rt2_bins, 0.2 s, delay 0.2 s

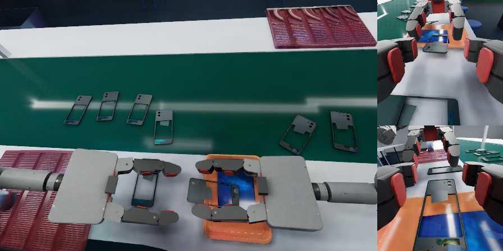R 343 141 72, 0 99 -17, 100 -2 -9, 106. L 323 215 76, 4 -92 -39, -100 -3 -3, 106. Camera 250 113 615, 48 13 -87, 9 -99 -10

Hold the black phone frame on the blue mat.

0 128 119 134 128 128 128 0 128 128 128 128 128 128 0
